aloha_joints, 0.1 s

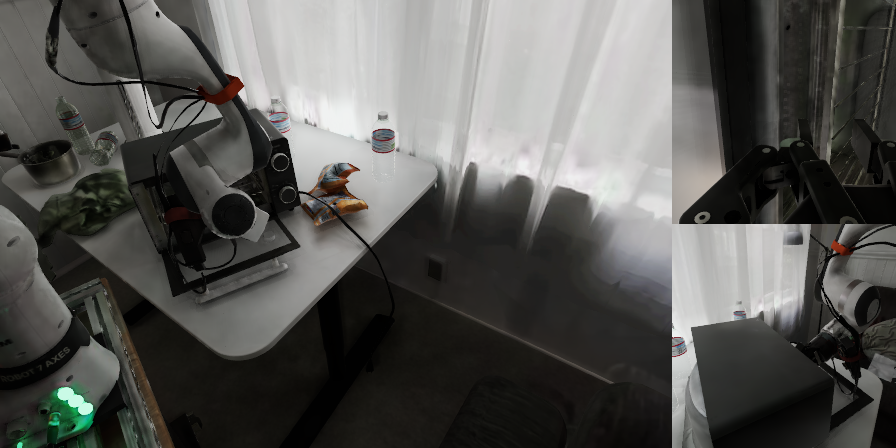R joints 24 17 -10 -152 106 122 -77, 360 260 86, 11 86 -50, 6 50 86, 36. Camera 174 -564 653, 41 66 -63, 81 -58 -7
[0.413, 0.294, -0.177, -2.655, 1.846, 2.126, -1.345, 0.41]

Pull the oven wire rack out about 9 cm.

[0.413, 0.294, -0.177, -2.654, 1.846, 2.126, -1.345, 0.37]
